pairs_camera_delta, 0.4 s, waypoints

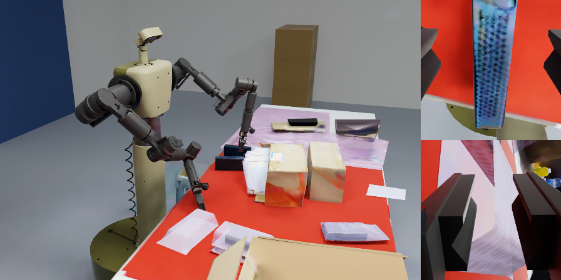R -37 274 1703, 23 53 -81, -18 -80 -58, 21. L 160 41 2129, -17 92 34, -3 34 -94, 58. Camera 896, 0 -94 -34

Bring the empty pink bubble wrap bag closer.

R: position x=+10 y=+26 z=-45 rotation rx=-4.2 ry=-1.0 rz=+2.4 grip=+2 | L: position x=+0 y=+0 z=+0 rotation rx=+0.0 ry=+0.1 rz=+0.0 grip=+2
